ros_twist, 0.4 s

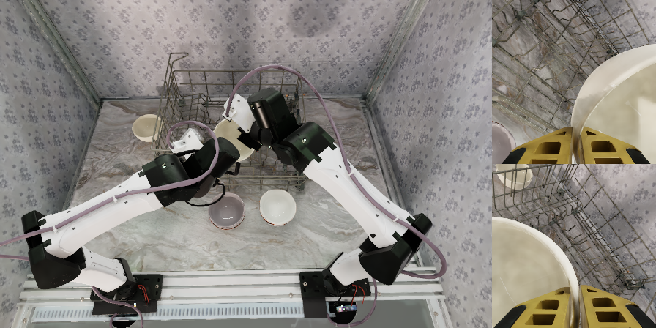R 341 -52 340, 73 39 -57, 67 -59 45, 6. L 276 17 285, 76 -17 -63, 38 -67 64, 3. Camera -119 -48 902, 51 0 -86, -2 -100 -1

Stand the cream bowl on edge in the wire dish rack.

right_twist: {linear: {x: 0.001, y: 0.000, z: -0.003}, angular: {x: 0.00, y: -0.01, z: 0.01}}
right_gripper: {position: 0.000}
left_twist: {linear: {x: 0.000, y: -0.001, z: -0.001}, angular: {x: 0.00, y: 0.00, z: 0.00}}
left_gripper: {position: 0.034}
